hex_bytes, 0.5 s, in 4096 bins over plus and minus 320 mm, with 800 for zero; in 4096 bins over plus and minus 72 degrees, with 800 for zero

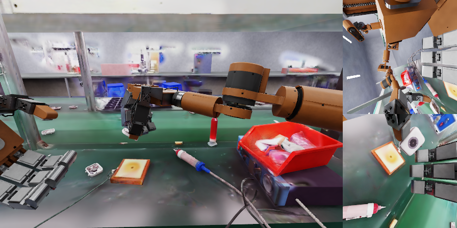R -113 230 451, -17 93 -32, 0 -32 -95, 37, tips -135 -52 132, -145 -104 130, -111 -122 127, -89 -147 114. L -240 145 284, 92 -37 -15, 23 81 -54, 68, tips -131 54 133, -162 133 129, -136 159 128, -111 184 116. Base. Camera 364, 0 35 94, 100 0 0

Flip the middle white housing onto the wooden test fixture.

80576F8DE9589DD846B01800800800800800800800800800800800800800800800800800800709800800800800800800800800800800800800800800800
